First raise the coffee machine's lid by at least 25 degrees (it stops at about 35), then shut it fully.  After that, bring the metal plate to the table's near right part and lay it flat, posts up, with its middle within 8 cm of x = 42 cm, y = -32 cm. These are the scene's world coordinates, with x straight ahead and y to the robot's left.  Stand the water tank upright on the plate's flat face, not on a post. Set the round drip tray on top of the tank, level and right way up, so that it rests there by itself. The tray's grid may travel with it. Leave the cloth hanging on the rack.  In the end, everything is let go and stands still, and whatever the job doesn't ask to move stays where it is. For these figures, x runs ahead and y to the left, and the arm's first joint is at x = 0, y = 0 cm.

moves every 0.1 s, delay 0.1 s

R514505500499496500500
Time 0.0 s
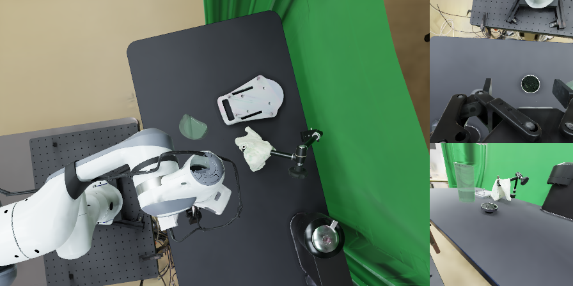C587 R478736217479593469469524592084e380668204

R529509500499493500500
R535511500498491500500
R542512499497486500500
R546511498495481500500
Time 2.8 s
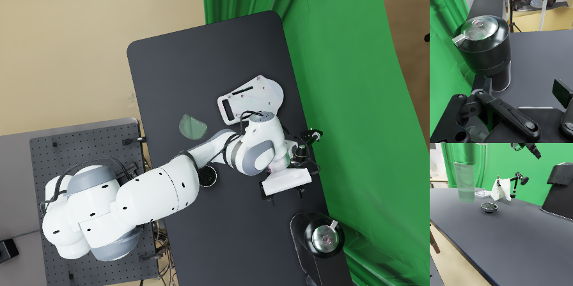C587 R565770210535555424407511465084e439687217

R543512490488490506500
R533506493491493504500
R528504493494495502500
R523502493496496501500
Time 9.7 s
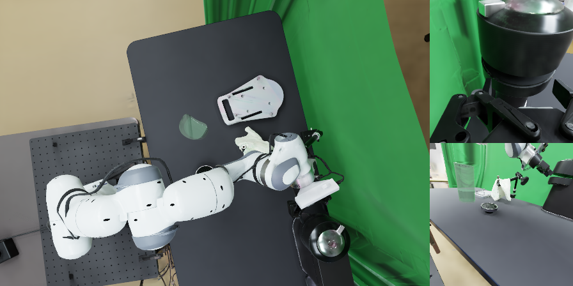C587 R590787194539548421410500455084e458708217

R504502486501503498500
R505497486501503498500
R505494487
R504490491
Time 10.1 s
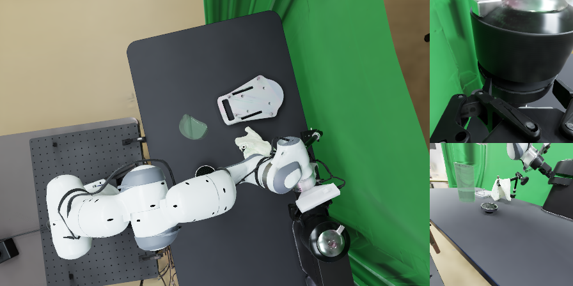C587 R591787189538547420409501458084e459710216

R503487494
R503479494501500499500
R504470491501501498500
R505460488502501497500
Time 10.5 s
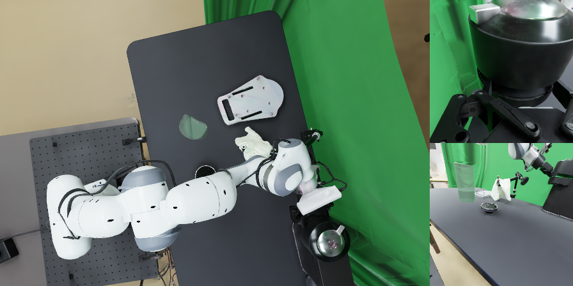C587 R591786189538547420409501458084e459709215

R506450484502501496500
R506440479502501496500
R505435475502501496500
R504433471502502496500
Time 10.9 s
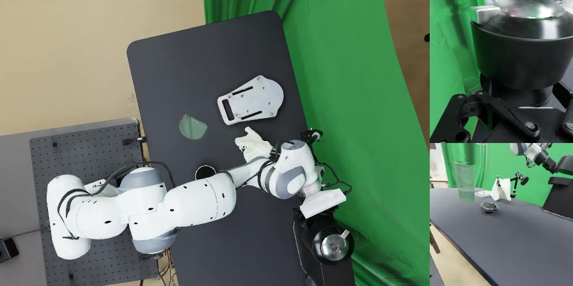C587 R593777187539548421409506458084e458707214

R504434469501502496500
R504437468501502496500
R503439468501502496500
R501454475501502498500
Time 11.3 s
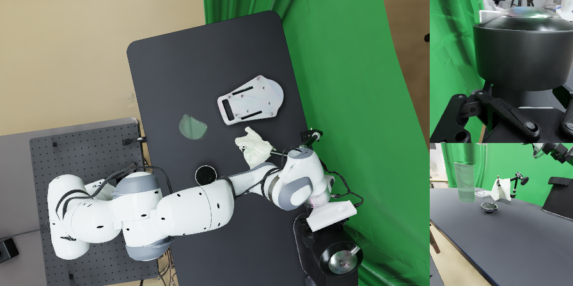C587 R596762180540547421409511460084e456703211

R498468483
R496480489
R496485492
R496485493
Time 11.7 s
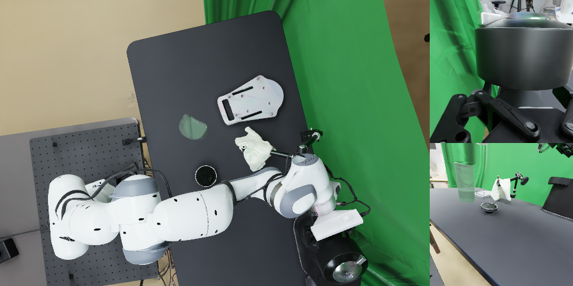C587 R596757177540547421409512461084e455702210

R496485493
R496486493
R496487494
R495491496
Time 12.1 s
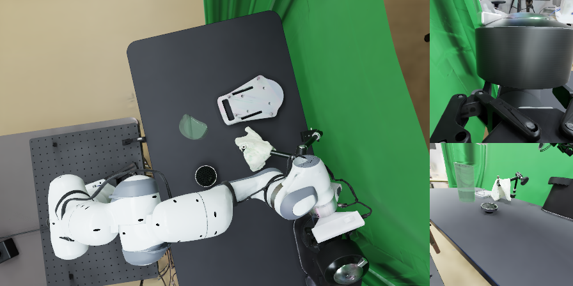C587 R596755176540547421409512461084e455702210

R496496499
R496500500
R497502501
R497502501
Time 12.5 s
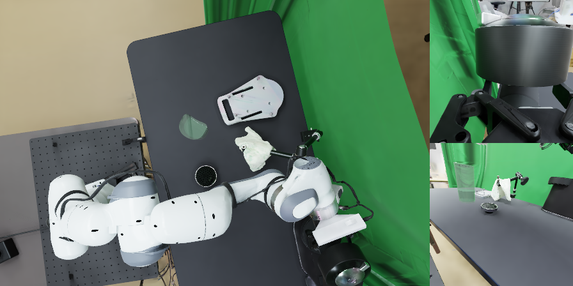C587 R596753175540547421409512461084e454701209

R491495513500500500460
R486487525500501500460
R484476530500501500460
R484467531500500500469
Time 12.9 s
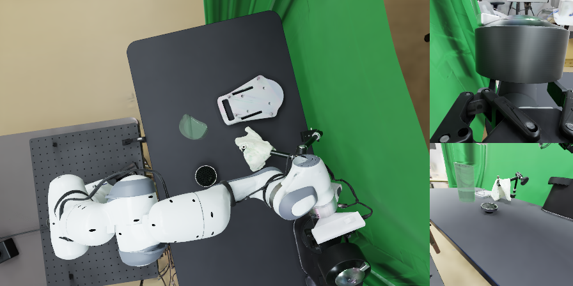C587 R594751179539547421408511462064e452698210

R490460512500500499478
R497455493500500499487
R502460481
R507468476
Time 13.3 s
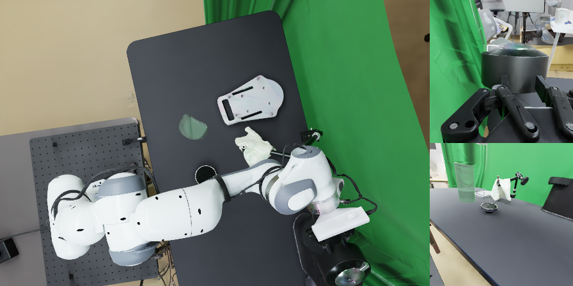C587 R591733179539544420409511461041e448694211

R513484475504500501500
R519497475504500501500
R520523489504499501500
R521545504504498501500
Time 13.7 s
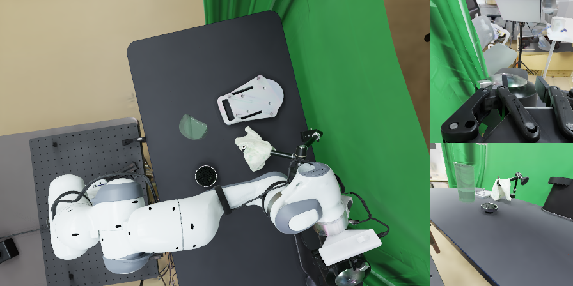C587 R590723168537545419408509463041e447693208

R519560522503497501500
R515565534503497501500
R512553532503498499500
R509549534502498499500
